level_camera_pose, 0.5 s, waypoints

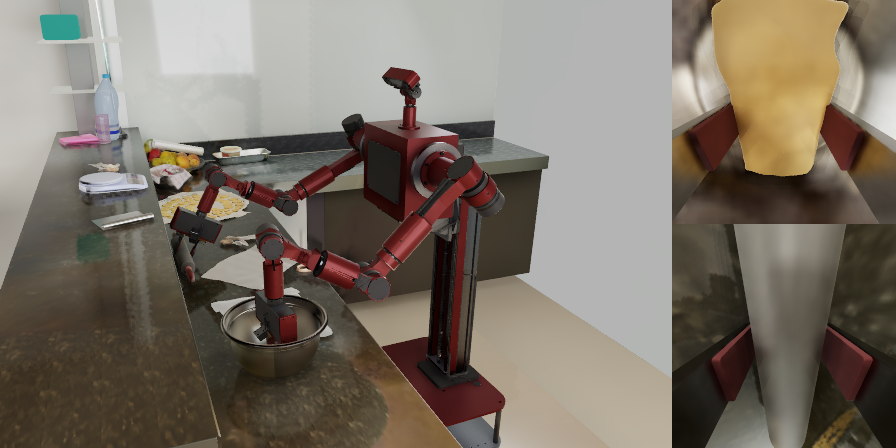R -530 799 1897, -44 88 -16, -82 -47 -32, 49. L -146 809 1271, 1 100 0, -48 0 88, 61. Base. Head 4 42. Camera 831, 0 34 94, 100 0 0
R368700724456588484418453468049 L463702568501600500452500588061 B500500500 E500500

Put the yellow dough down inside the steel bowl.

R368700724456588484418453468067 L463702568501600500452500588077
